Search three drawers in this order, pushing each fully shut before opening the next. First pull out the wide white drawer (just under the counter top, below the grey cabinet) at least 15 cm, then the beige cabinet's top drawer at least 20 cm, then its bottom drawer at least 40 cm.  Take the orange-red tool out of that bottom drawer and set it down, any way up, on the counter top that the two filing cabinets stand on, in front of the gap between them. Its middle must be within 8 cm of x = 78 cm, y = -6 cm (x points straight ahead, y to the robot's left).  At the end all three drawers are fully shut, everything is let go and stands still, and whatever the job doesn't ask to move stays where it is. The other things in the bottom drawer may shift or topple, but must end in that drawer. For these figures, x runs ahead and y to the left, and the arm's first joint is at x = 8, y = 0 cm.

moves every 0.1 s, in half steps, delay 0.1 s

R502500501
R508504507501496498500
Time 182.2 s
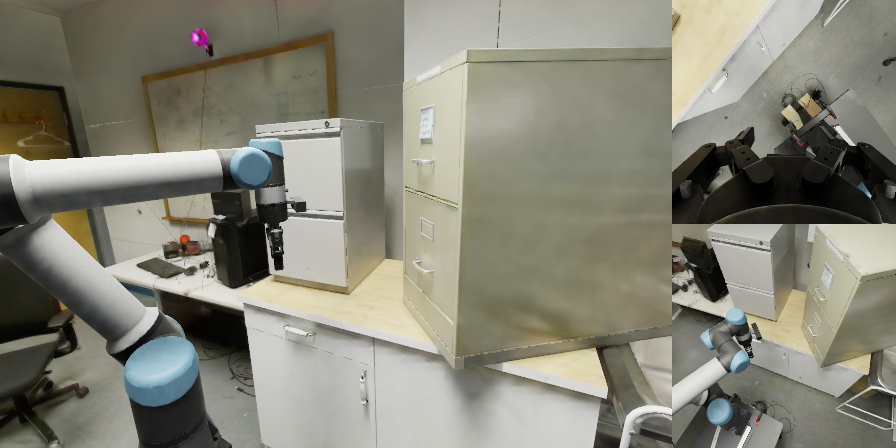C514 R455577449500600500525500403085

R518510515499490496500
R528516523498486493500
R535522527497482490500
R541528535497476490500
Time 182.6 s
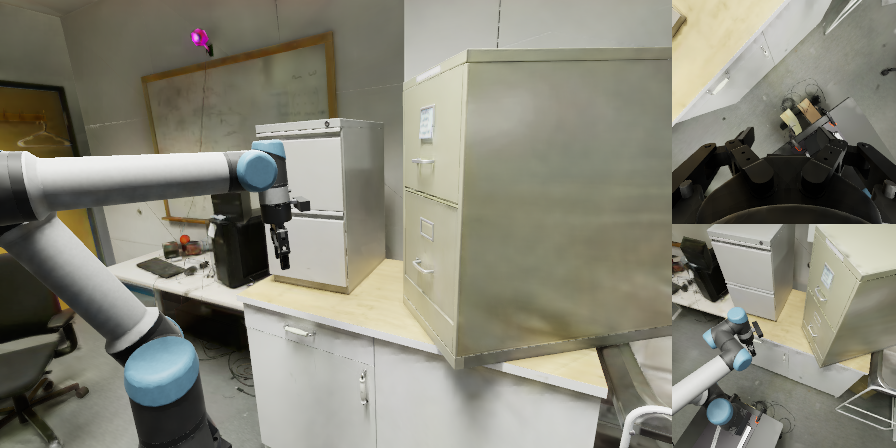C514 R460579453504600500532499405085

R546534544496472488500
R552540552496468486500
R553546559495466483500
R553552565493462483500
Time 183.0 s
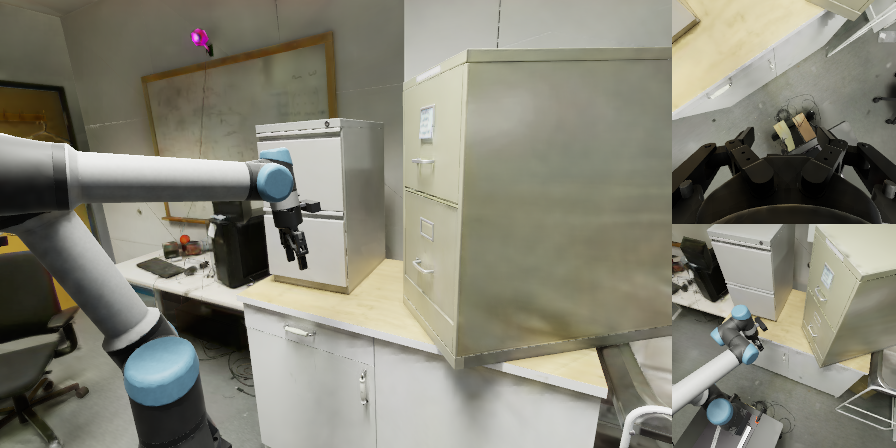C514 R470585462514599500549493413085

R553558574492460480500
R549562579493458478500
R545566584493456478500
R537570587491454478500
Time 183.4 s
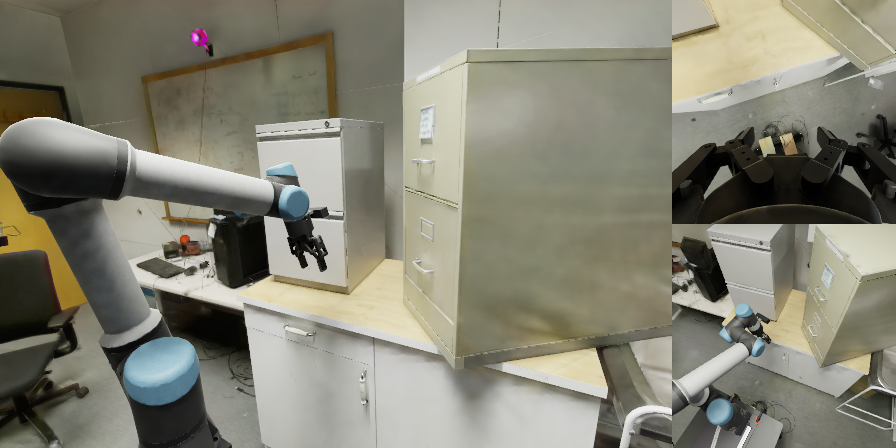C514 R479594477527596502568482429085

R530576589490454475500
R519580590490454475500
R511584589488454473500
R501584587488454473500
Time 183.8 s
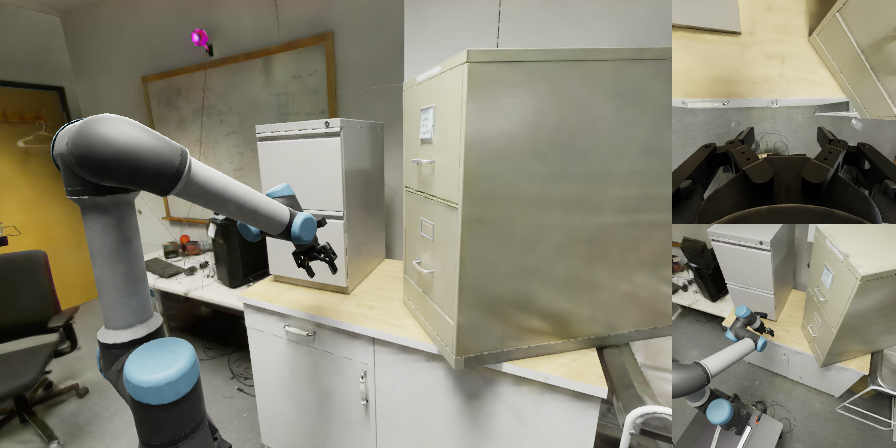C514 R485607494542591507581466453085

R492586582487454472500
R482588576487454472500
R471588570485456469500
R461588563487458470500
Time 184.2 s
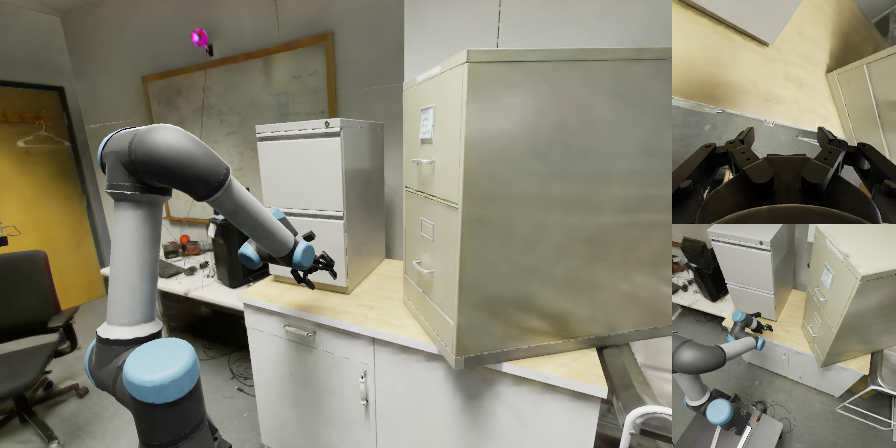C514 R482622509556582515583447480085

R454586554487460470500
R449584543487462470500
R441580534485464469500
R437576522485466471500
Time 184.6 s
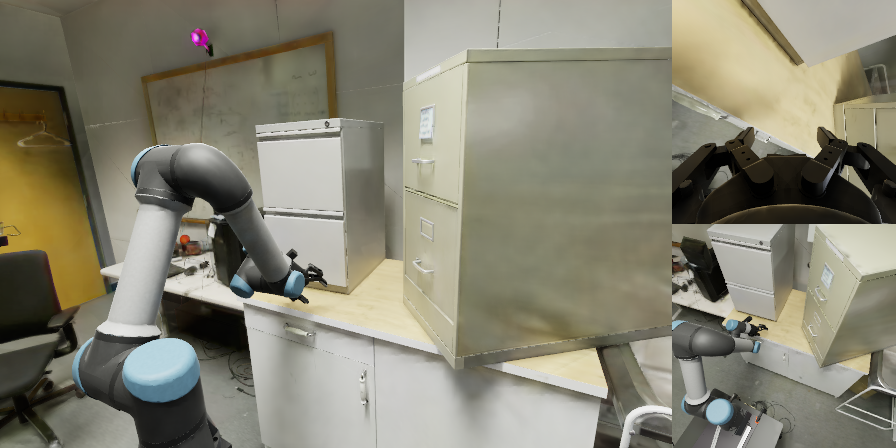C514 R474635519566571525572431504085

R434574513487468472500
R434570502487470472500
R434566496488474473500
R435560486488476474500
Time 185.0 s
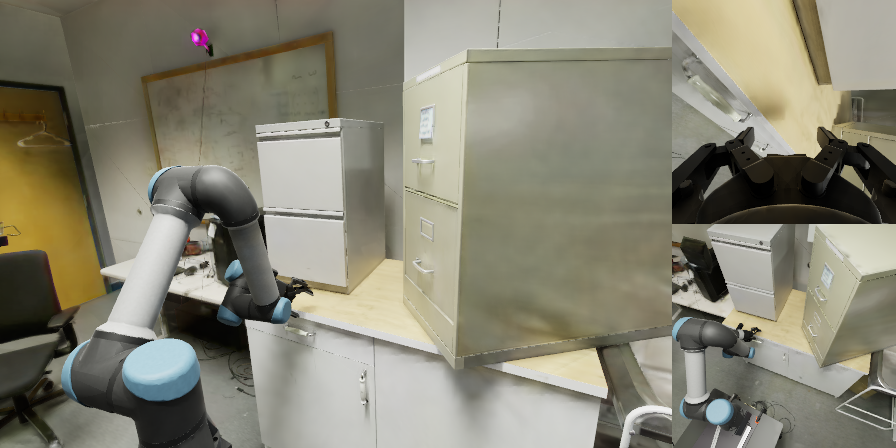C514 R462647521573560534556420522085

R439556481490478475500
R442550473489480477500
R447544471490482480500
R450538468491484482500
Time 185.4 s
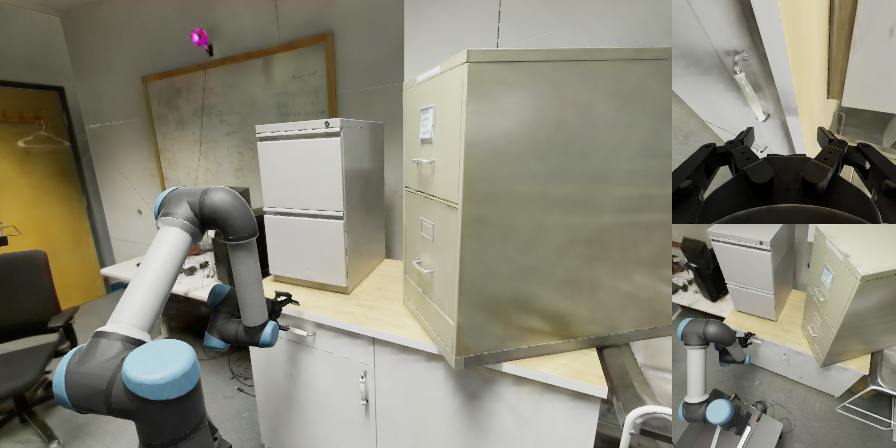C514 R451655518576551541540414532085

R456534468493486483500
R462532470493490485500
R469526472494492487500
R475522474495494490500
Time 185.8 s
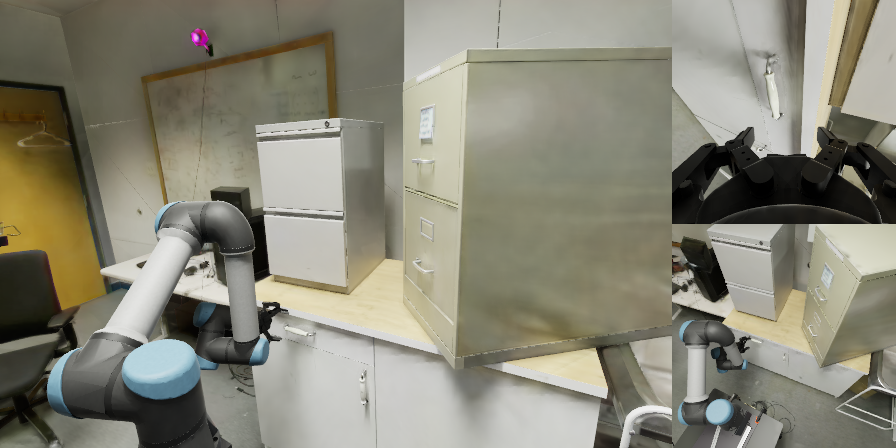C514 R444660514578544545529412537085

R482516479496494492500
R488512485495498496500
R494506492
R498506495
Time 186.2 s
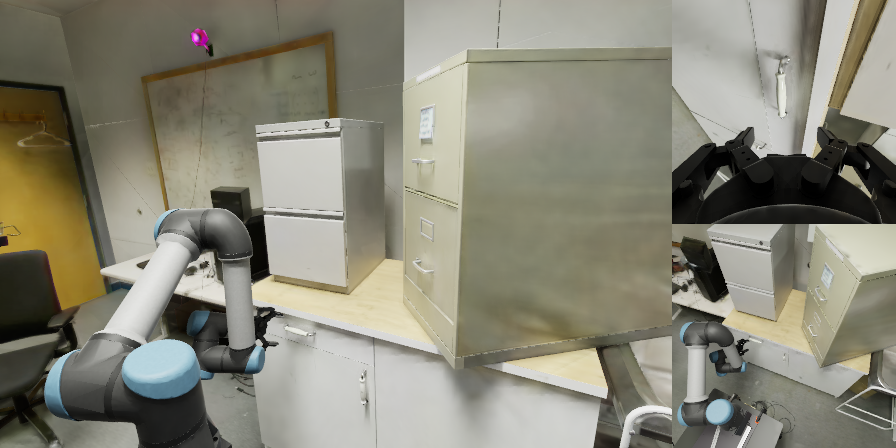C514 R442662511578542546525412539085

R499502496
R499502496
R499502496
hold
hold
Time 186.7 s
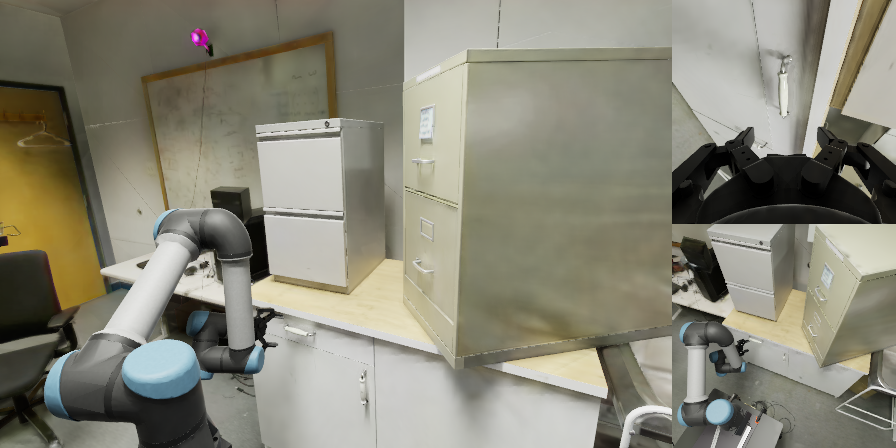C514 R442662511578543545525412540085

R506506506500500500460
R514514515500500500460
R520518522500498500460
R520520522500498500462
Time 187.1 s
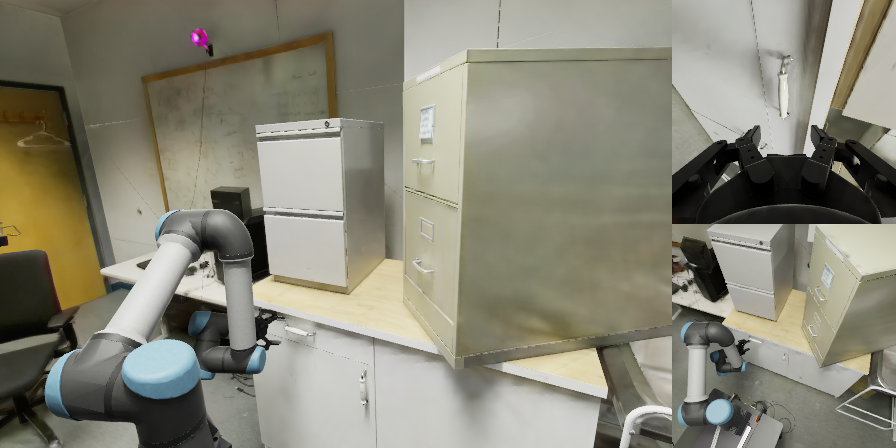C514 R444664513578542546525412540052

R518518521500500500478
R518520521500500500486
R520520522
R516516516
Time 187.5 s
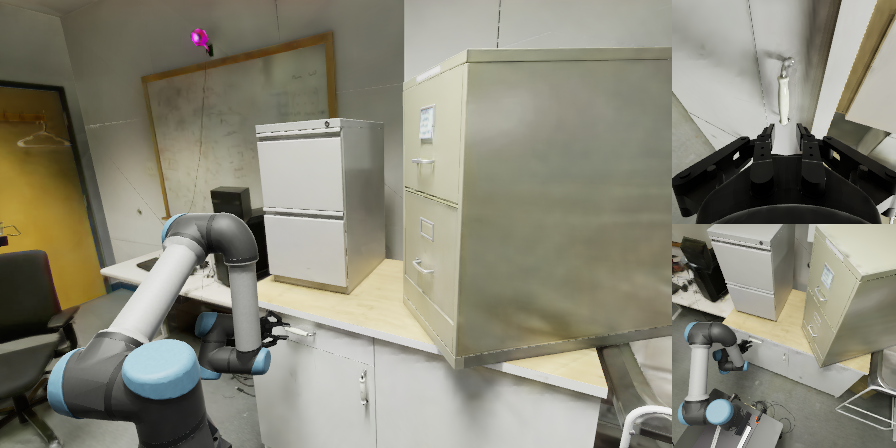C514 R447667517578542546524412540030

R516516516
R515516518
R519520524
R517520523
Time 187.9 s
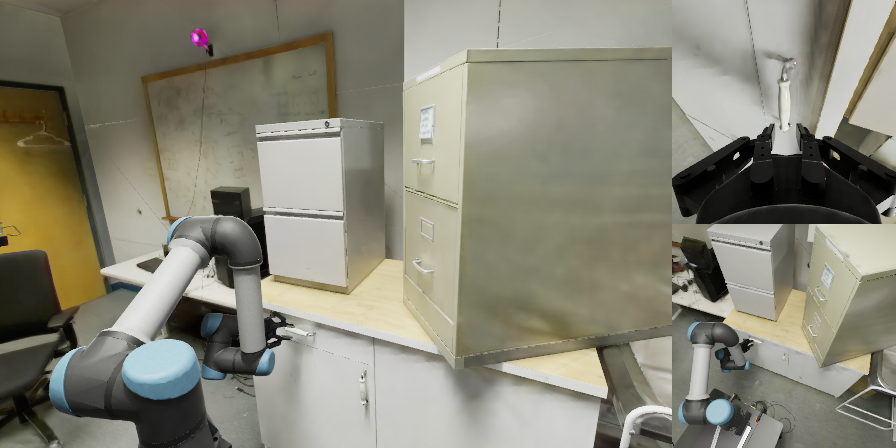C514 R449669520578542546524412540030

R519520524
R517520523
R519520524
R513518517
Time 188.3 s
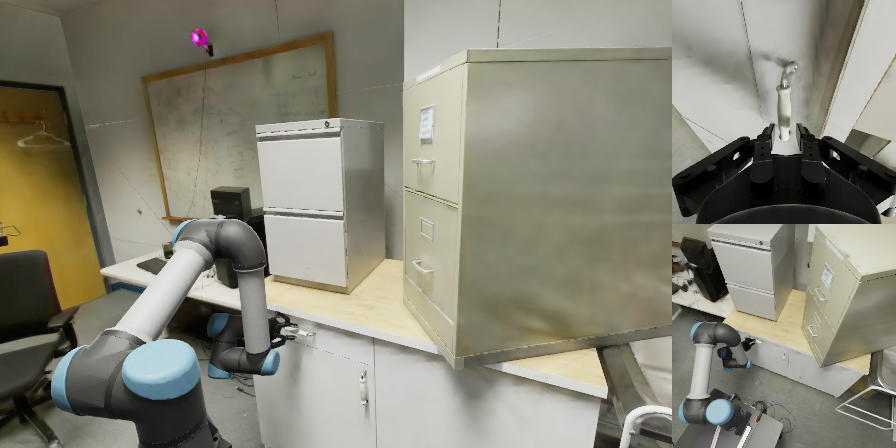C514 R452672525578542546524411540030

R511514512
R507510509
R507508509500500500494
R506508506500500500494
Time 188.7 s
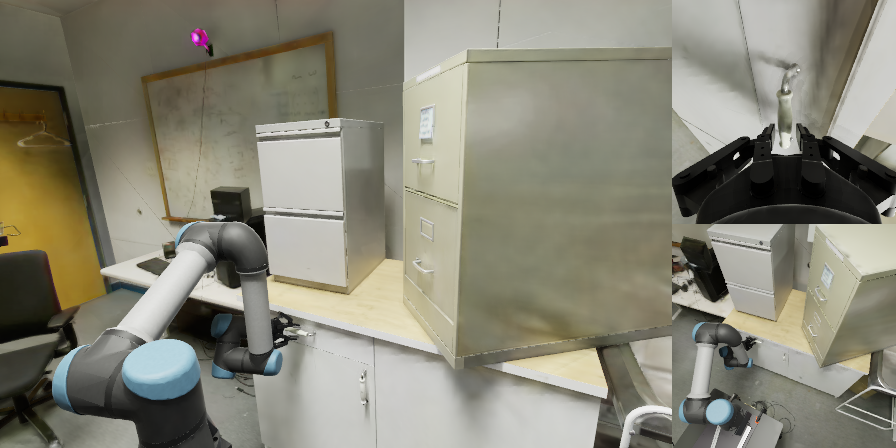C514 R454673527578542546524411540029

R503506503500500500490
R502504501499500502495
R500504500499500502493
R501502503
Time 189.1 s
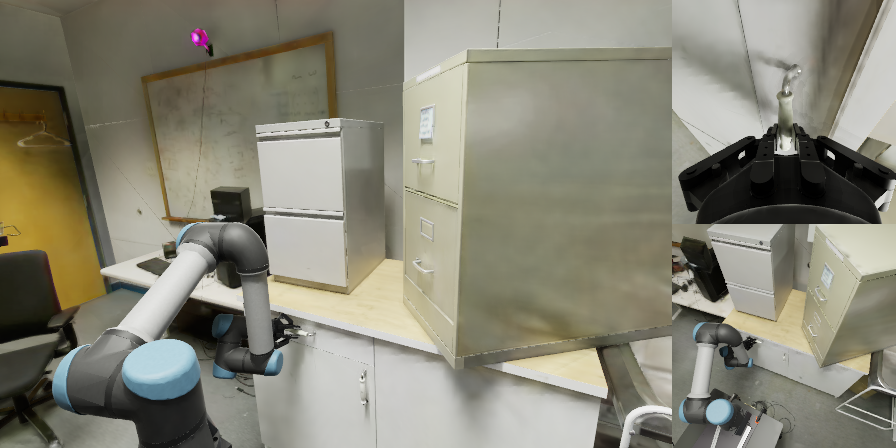C514 R454674527578543546525412540019

R501500503500500500495
hold
R500500500500500500494
hold
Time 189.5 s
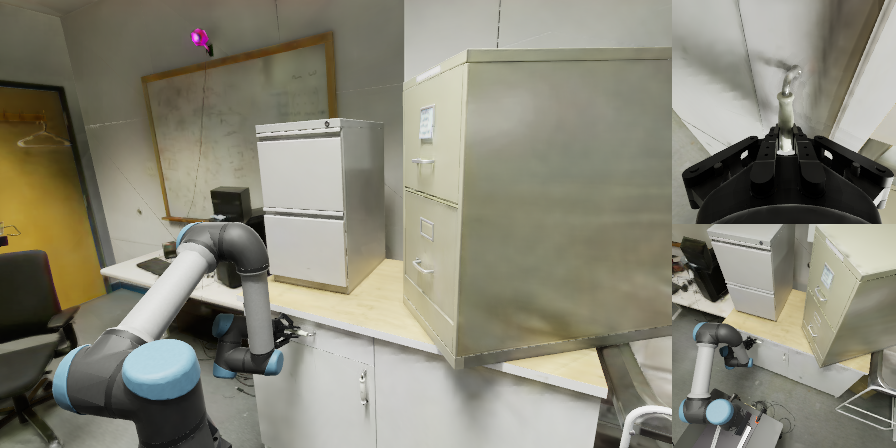C514 R454674527578543546525412540014

R500500500500500500492
R500498500500500500495
R500500500500500500488
R501500498500500500488
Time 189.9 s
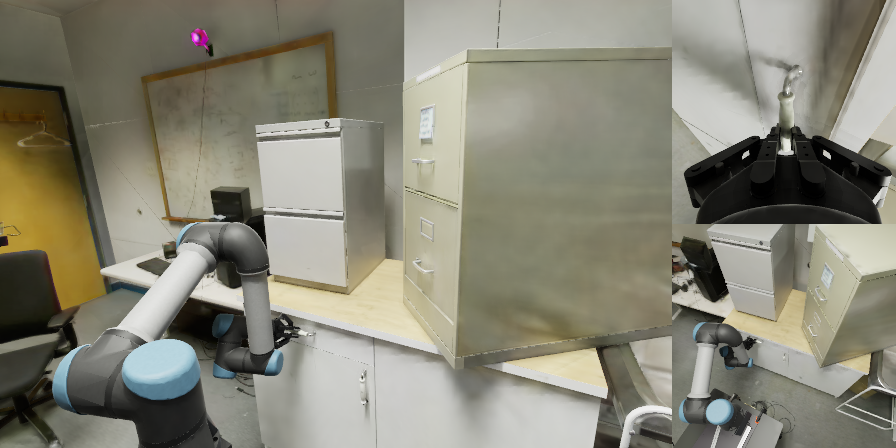C514 R454674527578543546525412540011

R496500492500500500488
R492500487
R486498478
R484498473
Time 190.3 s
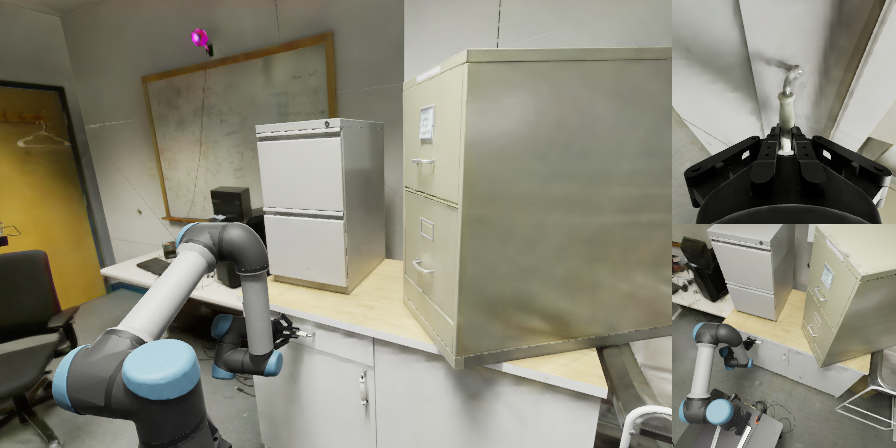C514 R453674525578543546525412540011

R483500471
R483498471
R483498471
R482498468
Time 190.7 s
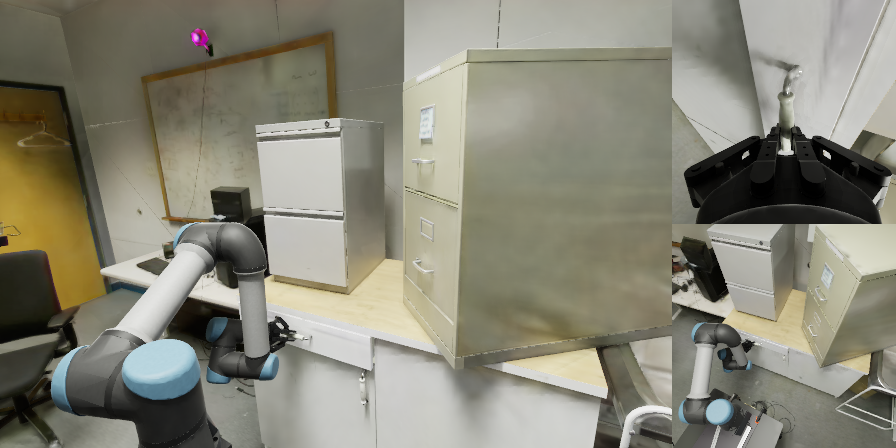C514 R450674520578543546525412540011

R485498476
R485498476
R484500473
R482498468
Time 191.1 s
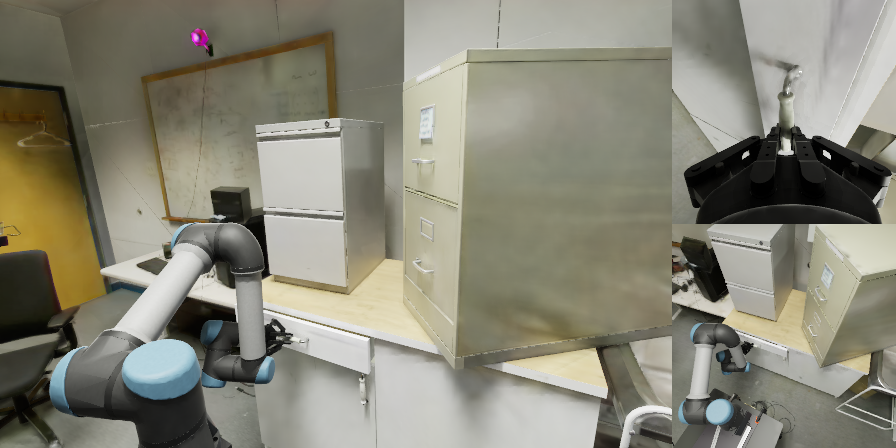C514 R447674516578543546525412540011

R482498468
R481498470
R481498470
R485498476
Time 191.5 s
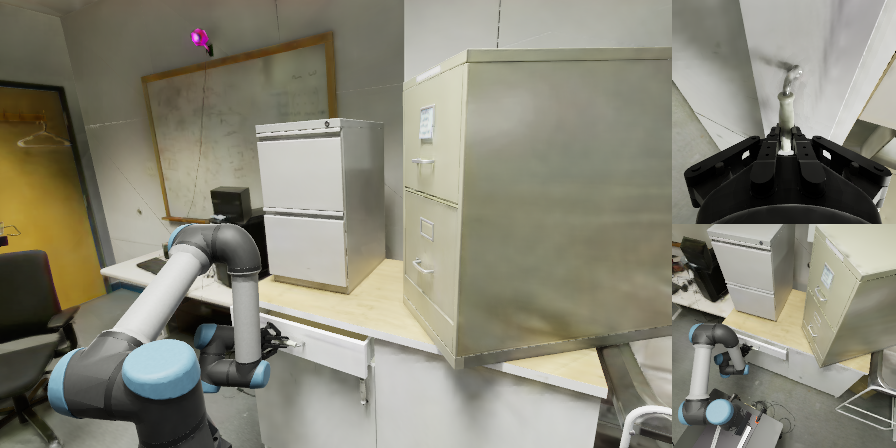C514 R444674511578543546525412540011

R485498476
R484498473
R481498470
R481498470
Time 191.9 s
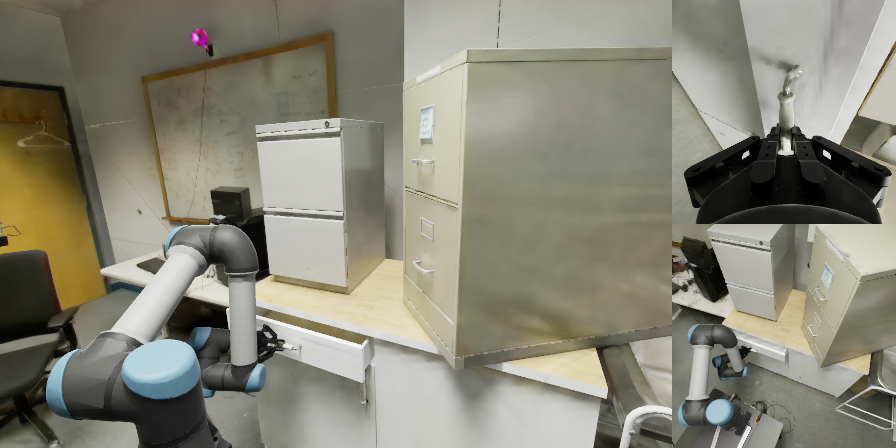C514 R442674506578543546525412540011

R483498471
R482498472
R485498476
R491498484
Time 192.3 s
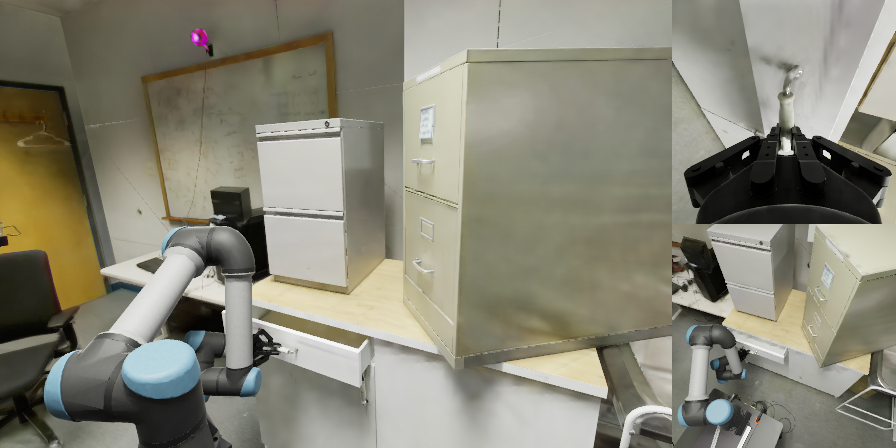C514 R439674502578543546525412540011

R490498486
R491498484
R488498481
R489498483
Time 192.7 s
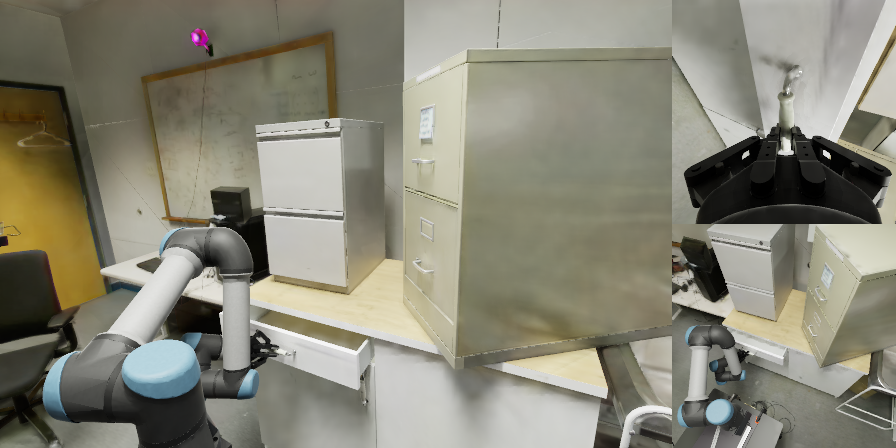C514 R437674499578543546525412540011

R491498484
R490498486
R492498487
R492498487
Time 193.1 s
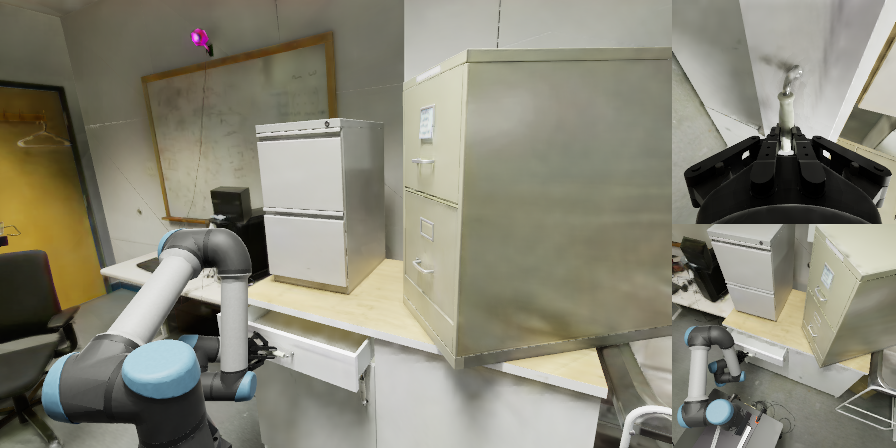C514 R436674497578543546525412540011

R493498489
R493498489
R494498492
R494498492
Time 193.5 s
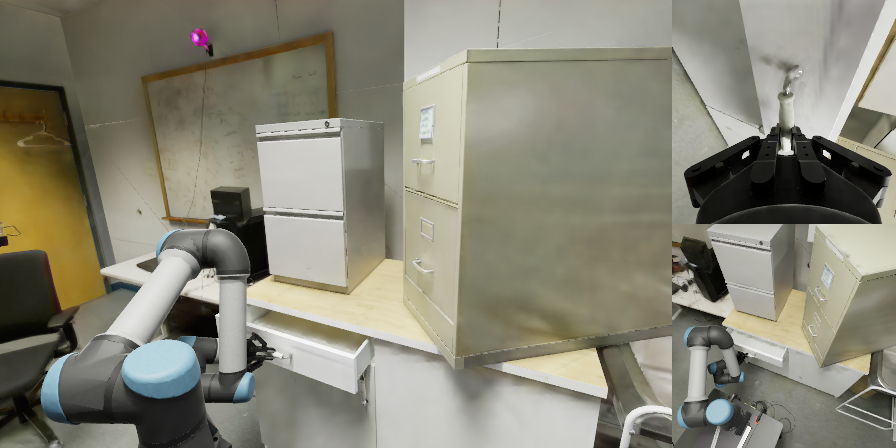C514 R435674496578543546525412540011

R494498492
R494498492
R494498492
R494498492
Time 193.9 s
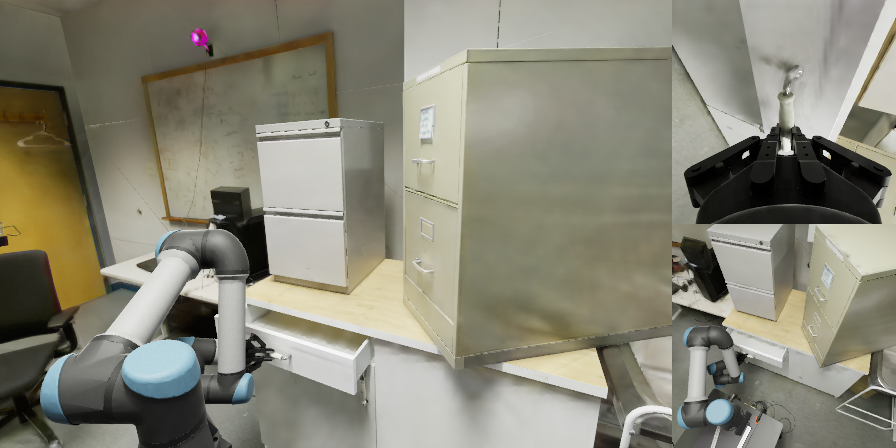C514 R435674495578543546525412540011

R494498492
R494498492
R496498492
R496498492
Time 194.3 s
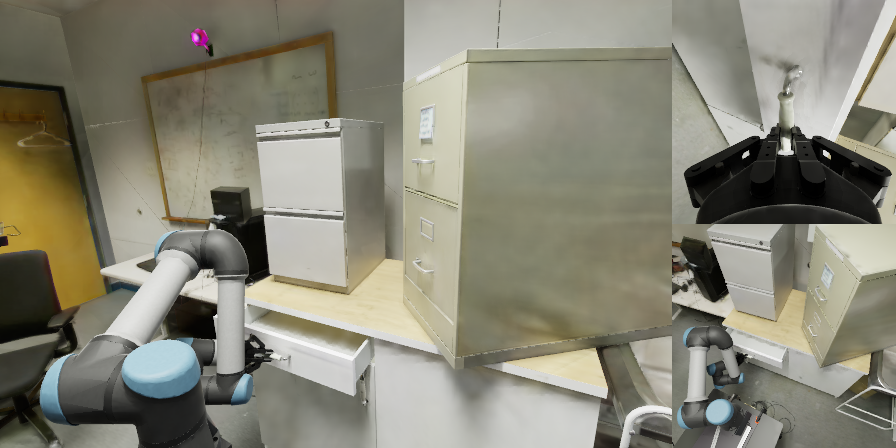C514 R434674494578543546525412540011

R496498494
R494498492
R494498492
R496498494
